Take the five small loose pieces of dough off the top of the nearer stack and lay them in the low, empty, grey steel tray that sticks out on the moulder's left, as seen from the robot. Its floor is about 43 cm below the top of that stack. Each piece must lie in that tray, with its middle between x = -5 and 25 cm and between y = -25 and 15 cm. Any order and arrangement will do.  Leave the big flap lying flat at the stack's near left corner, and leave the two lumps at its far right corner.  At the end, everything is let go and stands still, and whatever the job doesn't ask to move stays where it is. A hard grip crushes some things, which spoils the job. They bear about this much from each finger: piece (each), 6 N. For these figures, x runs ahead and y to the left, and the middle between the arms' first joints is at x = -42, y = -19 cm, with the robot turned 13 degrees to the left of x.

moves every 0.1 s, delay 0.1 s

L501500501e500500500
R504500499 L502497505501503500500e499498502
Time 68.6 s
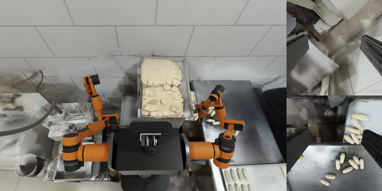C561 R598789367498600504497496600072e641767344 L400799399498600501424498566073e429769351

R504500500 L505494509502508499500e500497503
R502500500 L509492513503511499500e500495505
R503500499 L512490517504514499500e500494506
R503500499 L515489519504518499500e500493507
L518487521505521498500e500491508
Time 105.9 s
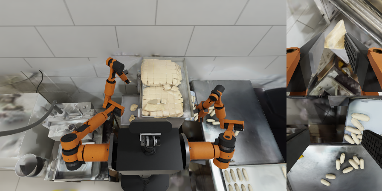C561 R598789367498600504497496600072e641767344 L466757428521594525565506424030e439744367

L510528521501495496500e500515492
L511534524501493495500e500517490
L510540527501492495500e500520488
L509548529502491495500e500522486
L508553528502491495500e500525483
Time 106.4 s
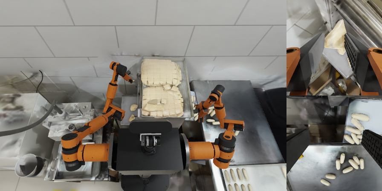C561 R598789367498600504497496600072e641767344 L471775441526592531574502433030e439753362

L506558527502491495500e500524482
L503562525503491496500e499525480
L501567520503491497500e499526478
L500569516504492497500e500525476
L499569512504493497500e500524476
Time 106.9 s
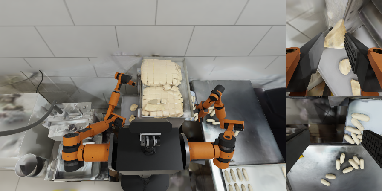C561 R598789367498600504497496600072e641767344 L473808455527587541585499447030e439766351

L498568506503493498500e500522476
L497566500504494499500e500521475
L498564495504495499500e500520474
L499562490503496499500e500518475
L499555488504497499500e500515477
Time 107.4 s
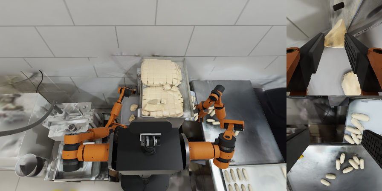C561 R598789367498600504497496600072e641767344 L472840457525583549590500456030e439776339

L499548485503498499500e499514478
L501543484503498499500e499511481
L501536485502498499500e500509483
L502528486502500499500e500507487
L502519489e500505489
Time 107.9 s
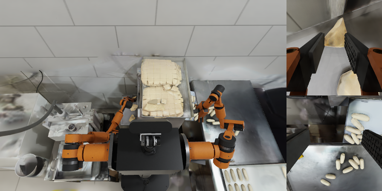C561 R598789367498600504497496600072e641767344 L473867449524580555592500460030e440783328

L500511494e500503494
L500504498e500501498
hold
hold
hold
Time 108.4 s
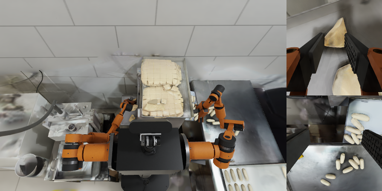C561 R598789367498600504497496600072e641767344 L473871446525579556592500460030e440785326

hold
L500500500500499500519
L500500500500499500519
L499500500500500500514e490504500
Le490504500
hold
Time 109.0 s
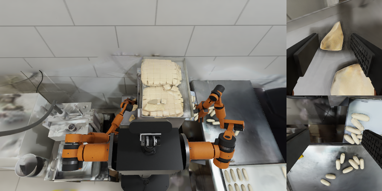C561 R598789367498600504497496600072e641767344 L474870447525579556592500460048e439785326

hold
hold
hold
L500498501e498501501
L499492504e499499503
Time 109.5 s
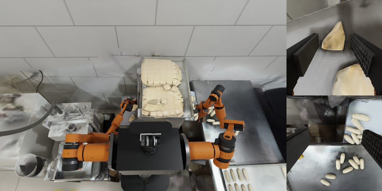C561 R598789367498600504497496600072e641767344 L473870447524579556592500460048e438785326

L499484508499500501500e500496508
L499476512498501501500e500494513
L499468515498501501500e500491516
L499460516497501501500e500490518
L499453515497502501500e500487521
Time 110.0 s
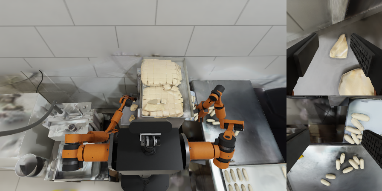C561 R598789367498600504497496600072e641767344 L472860451523582553591500459048e438782331

L500447513497502501500e501486522
L501443509496503501500e501483524
L501437506496505502500e501481525
L502433502496506502500e501479526
L502432496496506502500e501478525
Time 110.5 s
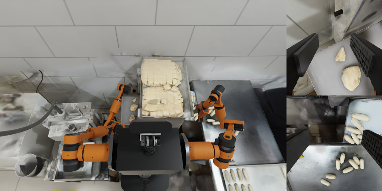C561 R598789367498600504497496600072e641767344 L471830456524586545589499454048e438773344

L502431490496507502500e501477524
L501431485497508503500e501476523
L499432481497509503500e501475522
L497436478497509504500e501474521
L495440474498509504500e501475519
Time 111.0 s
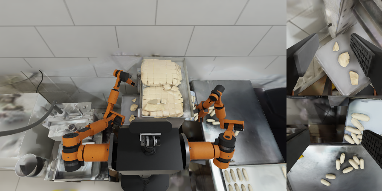C561 R598789367498600504497496600072e641767344 L471793448526590535581499441048e438761356

L493445472498509505500e500476517
L491450472498509505500e500476516
L490456473498508505500e501478514
L490462475499507505500e501480511
L490469478500506505500e500484509
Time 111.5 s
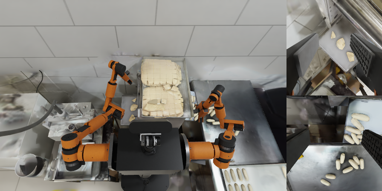C561 R598789367498600504497496600072e641767344 L467766433523594526570503429048e439749364

L491476482500505504500e500487507
L493483487499504503500e500490505
L496491493e500494503
L498497497e500499501
hold
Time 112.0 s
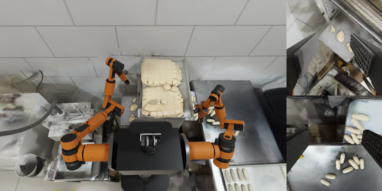C561 R598789367498600504497496600072e641767344 L464756426520595524565506424048e439743368

hold
hold
hold
L510499495500501500513
L521498489500502500513
L535497481500502499509
